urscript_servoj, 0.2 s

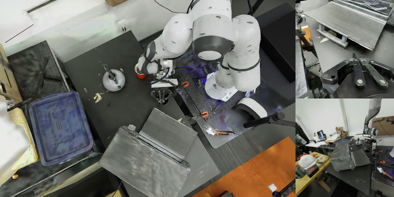R joints -25 24 -14 -150 76 124 4, 327 -75 44, 34 69 -64, 90 -44 0, 0. Camera 537 122 1187, -13 -23 -97, -87 50 0
servoj([-0.4348, 0.4240, -0.2387, -2.6193, 1.3331, 2.1635, 0.0680])
rq_move(255)

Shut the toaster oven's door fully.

servoj([-0.4258, 0.4418, -0.2216, -2.6111, 1.3616, 2.1729, 0.0581])
rq_move(254)
